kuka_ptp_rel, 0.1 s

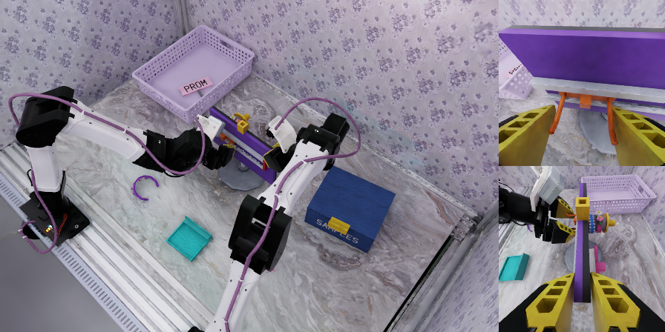R joints 11 129 122 -71 -51 -74, 443 -89 177, -1 78 -62, 100 0 -1, 18. L joints -45 105 60 5 -42 -29, 410 72 116, 88 10 -47, 11 -99 0, 67. Camera -68 -481 1057, 42 38 -82, 67 -74 -1

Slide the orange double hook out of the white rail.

R: GRIP(17.7)
L: PTP_REL {A1 1.00, A2 -1.14, A3 -1.41, A4 0.82, A5 0.98, A6 0.90}
L: GRIP(66.1)
